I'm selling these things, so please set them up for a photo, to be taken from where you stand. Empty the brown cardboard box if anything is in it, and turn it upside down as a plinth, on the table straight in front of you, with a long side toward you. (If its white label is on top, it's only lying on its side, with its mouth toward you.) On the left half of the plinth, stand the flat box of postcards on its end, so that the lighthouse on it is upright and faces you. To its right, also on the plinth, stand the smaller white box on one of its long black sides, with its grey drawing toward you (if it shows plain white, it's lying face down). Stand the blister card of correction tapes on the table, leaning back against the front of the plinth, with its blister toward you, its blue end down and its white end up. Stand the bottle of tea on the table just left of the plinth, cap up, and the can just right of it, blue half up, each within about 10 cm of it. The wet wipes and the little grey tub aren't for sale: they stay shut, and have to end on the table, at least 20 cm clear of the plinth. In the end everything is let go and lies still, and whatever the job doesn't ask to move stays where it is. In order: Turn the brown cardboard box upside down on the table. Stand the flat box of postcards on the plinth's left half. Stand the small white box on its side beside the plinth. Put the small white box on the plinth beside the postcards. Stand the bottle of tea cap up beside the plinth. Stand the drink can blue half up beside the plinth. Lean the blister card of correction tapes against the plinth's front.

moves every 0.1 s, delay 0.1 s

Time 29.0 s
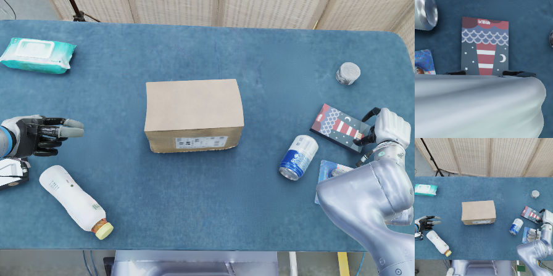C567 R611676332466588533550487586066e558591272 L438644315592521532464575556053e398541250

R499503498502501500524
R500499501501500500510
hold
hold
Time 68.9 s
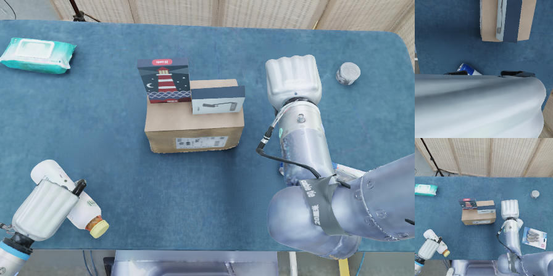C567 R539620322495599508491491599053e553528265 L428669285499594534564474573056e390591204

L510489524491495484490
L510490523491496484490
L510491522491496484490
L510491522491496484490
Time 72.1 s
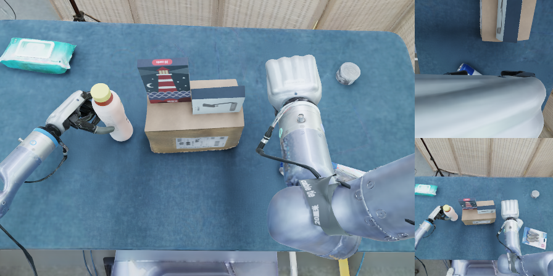C567 R539620322495599508491491599053e553528265 L448664333597526501499500600056e401595248

L500502501
L500502500499500500540
L500502500499500500540
L499502500499500500529
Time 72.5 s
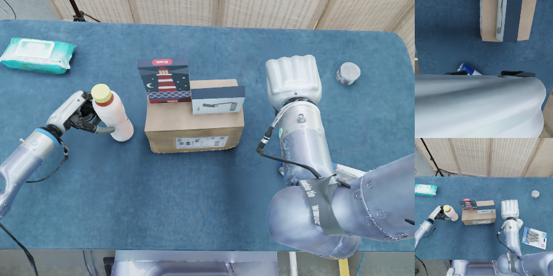C567 R539620322495599508491491599053e553528265 L448664334597525501499499600080e402595248

L499503500499500501509
L499503500499500501505
L499502499
hold
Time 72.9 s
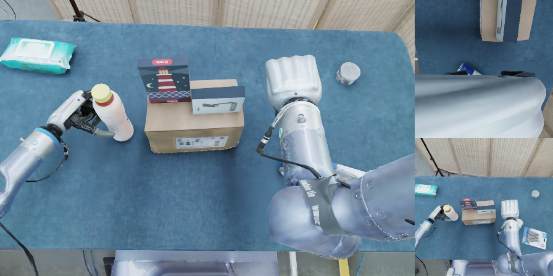C567 R539620322495599508491491599053e553530266 L448664334597525501499500600086e401595249

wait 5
R509510499503493498511 L490496499
R519520498506486496511 L481492499
R527528494506485493515 L475488497502499503500
R526527494507485493512 L475486494503499505500
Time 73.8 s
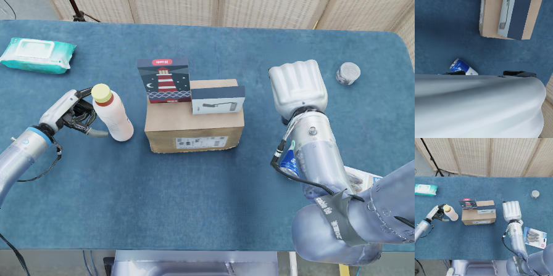C567 R543624322496599514478485596062e556536270 L444662333597526501499500600086e399592248

R524528493507484494515 L476483490503498504500
R524528493507484494512 L475482489504498505500
R524529490507484494511 L476481486504497507500
R523529488507485495507 L476479485505497508500
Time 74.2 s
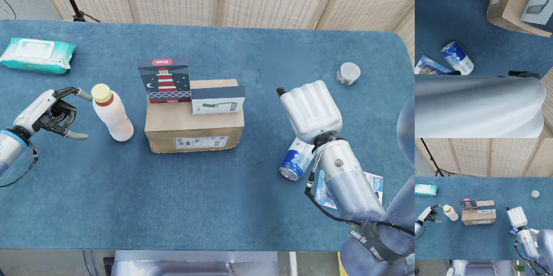C567 R553636319500596527452477585079e566557275 L433655328593537504498494600086e392585241

R515520490504491497505 L484485490503497504500
R513520489503491497505e525526493 L484486489503497505500
R515524487505487496505e532532488 L484483484504498507500
R518524486503490497500 L483484487504497506500
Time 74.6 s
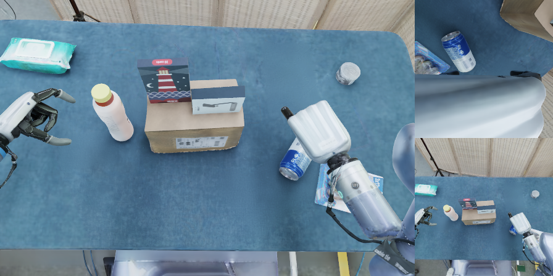C567 R559645315501594533438474574083e575572274 L426649322589545509496488599086e387578233

R515523487504491497505 L483484487504497507500
R515525486505489496505 L482481484505497508500
R514524487503490496500e526522482 L483483487505497506500
R511523492503492497505e525518481 L492492494502498502500
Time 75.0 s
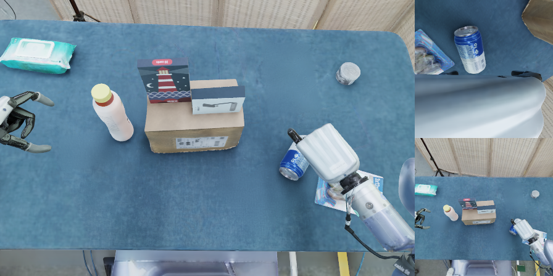C567 R565654309500592538426474563085e583584268 L419643316583553516494481598086e384573225

R510524495503494498500 L499498499
R508524495502495498500
R505514496501497499500
R503511499
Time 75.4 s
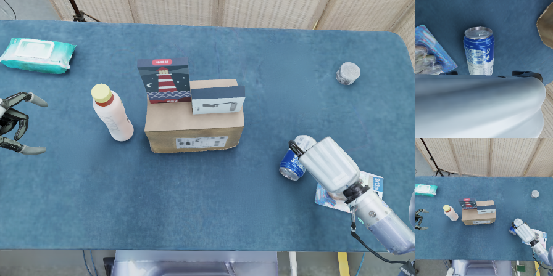C567 R568661308499591542422473557086e589590262 L419642316583554516493481598087e384572223

R501513501500499500500
R501513502e506507491
R501511502e507505492
R502509501500499499500
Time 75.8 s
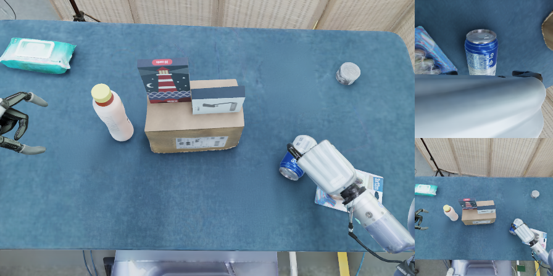C567 R568666309498591542421473555086e590594260 L419642316583553516493481598087e384572223

R502508501
R501508500
R501509500
R501507500
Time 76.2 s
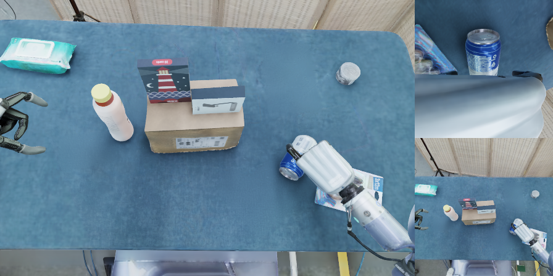C567 R569669309499591542420473554086e591596258 L419642316583553516493481598087e384572223

R501503500
hold
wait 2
R500509503
R500517507
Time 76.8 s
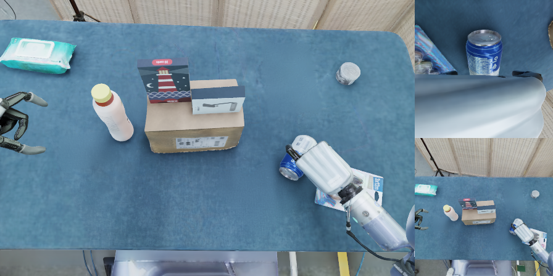C567 R569670310499591542421473555086e590597257 L419642316583553516493481598087e384572223

R500519507
R500517507
R500514506
R500511505
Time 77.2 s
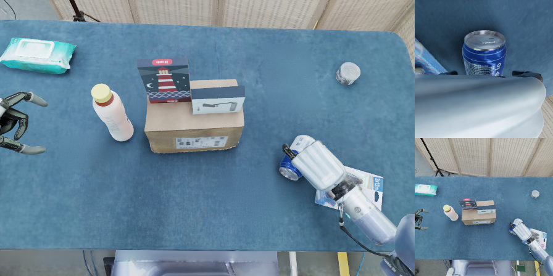C567 R569677313498591542421474555086e589603253 L419642316583553516493481598087e384572223

R500506502500500499460
R501503500500500499460
R501503499500500500460
R501503499500500500460
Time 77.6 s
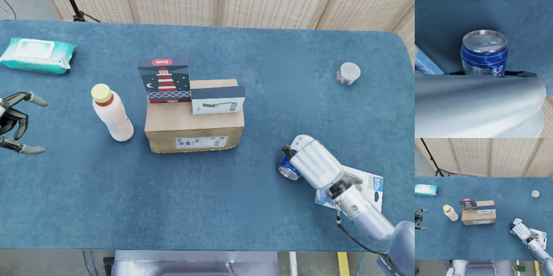C567 R569678314498590543421473554062e589605251 L419642316583553516493481598087e384572223

R501503499499500499460
R500503499499500499460
R500491499
R501480499
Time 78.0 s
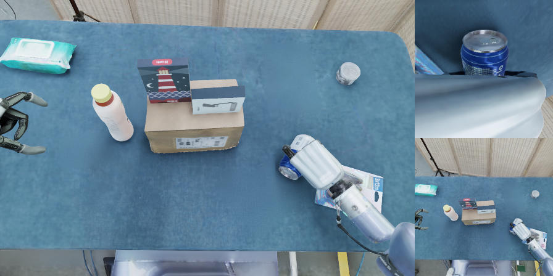C567 R569678313500591542420475555062e589603252 L419642316583553516493481598087e384572223

R500470501
R498464504
R498476504
R498488503
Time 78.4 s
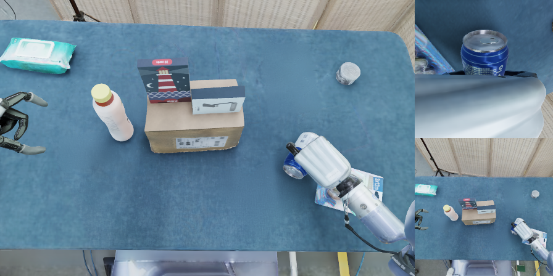C567 R569670313500591540420475555062e590596258 L419642316583553516493481598087e384572223

R499494502
R499494503
R499494504
R499494504
